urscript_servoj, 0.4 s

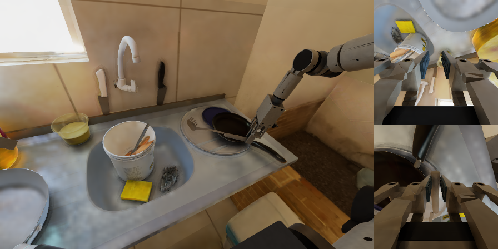R joints 63 68 83 80 -7 55 110, 450 -453 78, 9 10 -99, -81 58 -2, 15. L joints -85 67 56 -94 29 -53 -5, 512 238 219, 44 -29 -85, 47 88 -5, 23. Base. Head -24 39. Camera 160 -19 484, 69 -35 -63, -39 -92 8
servoj([1.1037, 1.1825, 1.4567, 1.3991, -0.1285, 0.9599, 1.9216]) # right
rq_move(204) # right
servoj([-1.4767, 1.1615, 0.9772, -1.6374, 0.5010, -0.9280, -0.0907]) # left
rq_move(178) # left
set_base([0.000, 0.000, 0.0000])
set_head([-0.4187, 0.6808])

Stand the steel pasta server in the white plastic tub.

servoj([1.2991, 1.4010, 1.5489, 1.3896, -0.1905, 1.0044, 1.9382]) # right
rq_move(255) # right
rq_move(176) # left
set_base([0.000, 0.000, -0.0001])
set_head([-0.4196, 0.6786])
